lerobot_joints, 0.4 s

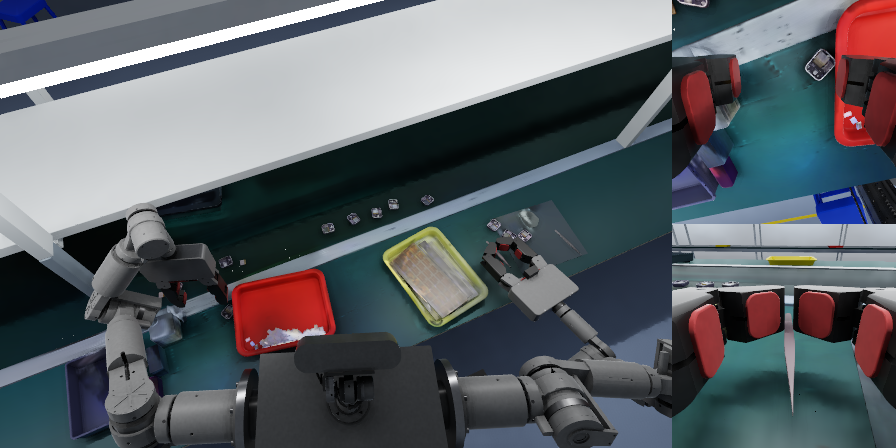R joints -122 8 68 -88 -133 50 -161, 551 -525 74, 88 44 -14, 45 -89 -1, 2. L joints -149 -63 127 -111 -73 133 -66, 377 426 122, -3 0 -100, -2 -100 0, 106. Camera -115 13 1293, 53 -1 -85, -5 -100 -2
{"right_j1.pos": -121.5, "right_j2.pos": 8.4, "right_j3.pos": 68.2, "right_j4.pos": -88.0, "right_j5.pos": -132.6, "right_j6.pos": 50.0, "right_j7.pos": -160.8, "right_grip.pos": 2, "left_j1.pos": -148.9, "left_j2.pos": -62.5, "left_j3.pos": 126.7, "left_j4.pos": -110.8, "left_j5.pos": -73.2, "left_j6.pos": 133.1, "left_j7.pos": -65.5, "left_grip.pos": 100}

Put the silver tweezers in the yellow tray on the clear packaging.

{"right_j1.pos": -126.1, "right_j2.pos": 9.3, "right_j3.pos": 74.8, "right_j4.pos": -87.7, "right_j5.pos": -135.4, "right_j6.pos": 49.3, "right_j7.pos": -158.4, "right_grip.pos": 0, "left_j1.pos": -149.2, "left_j2.pos": -62.8, "left_j3.pos": 126.9, "left_j4.pos": -110.3, "left_j5.pos": -73.0, "left_j6.pos": 133.0, "left_j7.pos": -65.3, "left_grip.pos": 100}
